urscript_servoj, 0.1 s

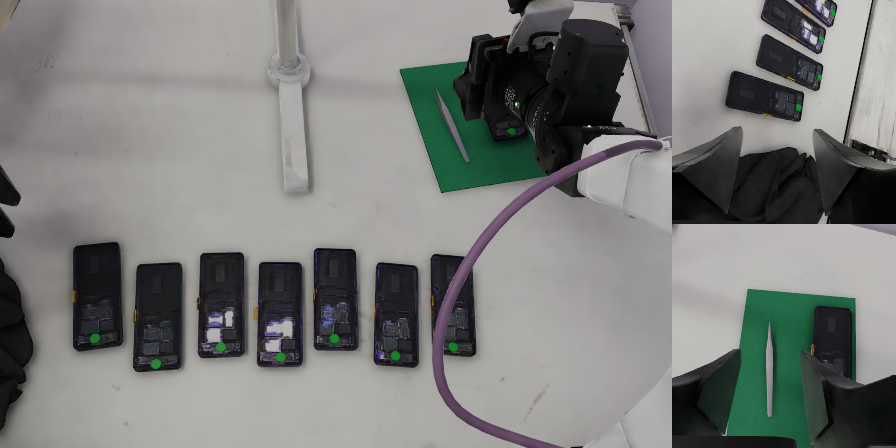R joints 1 106 60 19 -13 -6, 504 -258 112, 87 25 -43, 28 -96 0, 49. L joints 15 112 87 -92 54 85, 292 260 141, -6 -86 -51, -81 -26 53, 60. Camera -2 4 722, 44 -11 -89, -2 -99 11
servoj([0.0188, 1.8415, 1.0420, 0.3344, -0.2279, -0.1084]) # right
rq_move(111) # right
servoj([0.2543, 1.9588, 1.5146, -1.6135, 0.9506, 1.4810]) # left
rq_move(78) # left

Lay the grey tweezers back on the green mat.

servoj([0.0143, 1.7907, 1.0095, 0.2715, -0.2510, -0.1290]) # right
rq_move(108) # right
